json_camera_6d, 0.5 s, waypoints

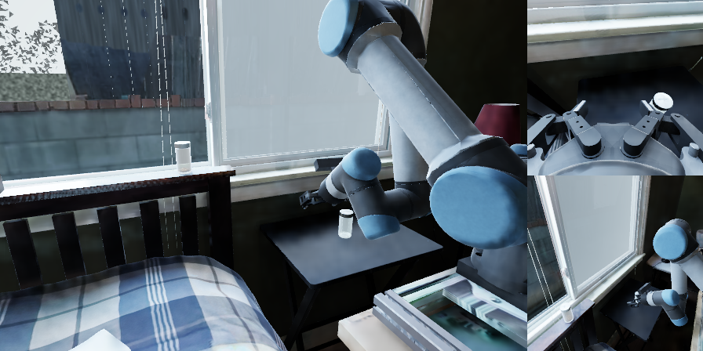R 168 86 921, -17 39 90, 98 -7 21, 85. Camera 365, 0 -95 -30
{"arm": {"position": [0.168, 0.086, 0.921], "rotation": [-0.143, -0.918, 0.370, 0.976, -0.067, 0.209], "gripper": 0.085}}

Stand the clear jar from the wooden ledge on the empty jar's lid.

{"arm": {"position": [-0.006, -0.010, 0.875], "rotation": [-0.348, -0.891, 0.293, 0.844, -0.162, 0.511], "gripper": 0.085}}
